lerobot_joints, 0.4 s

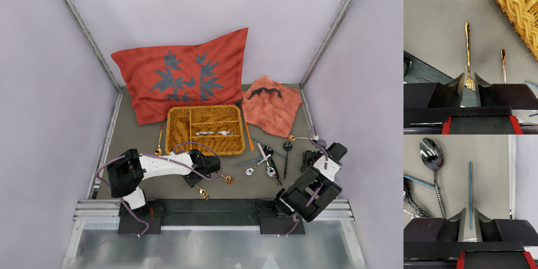R joints -48 70 32 -28 -16 -30, 175 -456 35, 45 -11 -88, -26 -97 -1, 21. L joints -68 96 60 -61 -19 -110, 121 71 48, 26 23 -94, 65 -76 0, 25. Camera -165 -2 963, 50 4 -86, 0 -100 -4
{"right_j1.pos": -47.8, "right_j2.pos": 69.9, "right_j3.pos": 31.9, "right_j4.pos": -27.8, "right_j5.pos": -15.6, "right_j6.pos": -29.5, "right_grip.pos": 24, "left_j1.pos": -68.3, "left_j2.pos": 95.8, "left_j3.pos": 59.6, "left_j4.pos": -60.8, "left_j5.pos": -19.2, "left_j6.pos": -109.7, "left_grip.pos": 29}

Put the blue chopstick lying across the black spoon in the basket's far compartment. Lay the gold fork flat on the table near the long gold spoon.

{"right_j1.pos": -47.5, "right_j2.pos": 72.0, "right_j3.pos": 29.6, "right_j4.pos": -21.9, "right_j5.pos": -15.5, "right_j6.pos": -29.1, "right_grip.pos": 25, "left_j1.pos": -67.8, "left_j2.pos": 97.4, "left_j3.pos": 56.2, "left_j4.pos": -55.7, "left_j5.pos": -19.0, "left_j6.pos": -110.0, "left_grip.pos": 29}
